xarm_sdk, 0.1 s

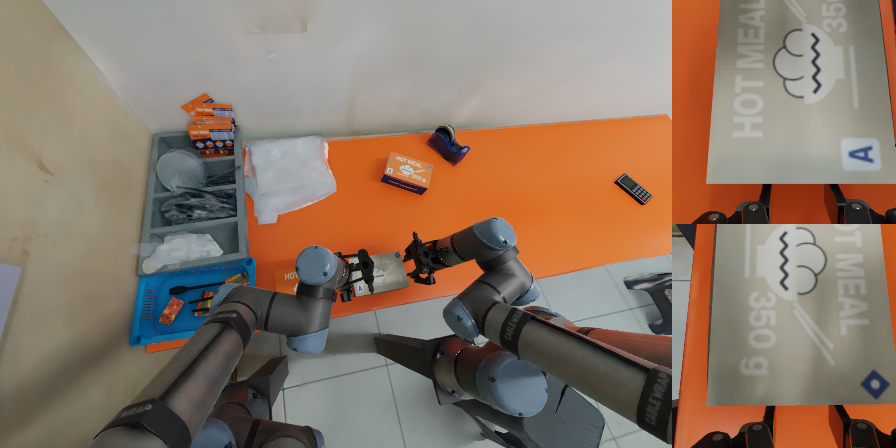R 298 -225 41, 0 34 -94, 100 2 1, 41. L 294 -33 43, 1 -34 -94, -100 -2 -1, 40. Camera 190 88 777, 37 -15 -92, -18 -98 9
right.set_servo_cartesian([297.9, -225.5, 41.0, 179.5, -20.0, 91.1])
right.set_gripper_position(394)
left.set_servo_cartesian([294.4, -33.5, 43.5, -179.7, -19.9, -89.0])
left.set_gripper_position(389)

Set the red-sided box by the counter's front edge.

right.set_servo_cartesian([296.9, -232.4, 40.4, 179.7, -20.1, 91.1])
right.set_gripper_position(393)
left.set_servo_cartesian([292.8, -27.0, 42.5, -179.8, -20.0, -89.0])
left.set_gripper_position(393)
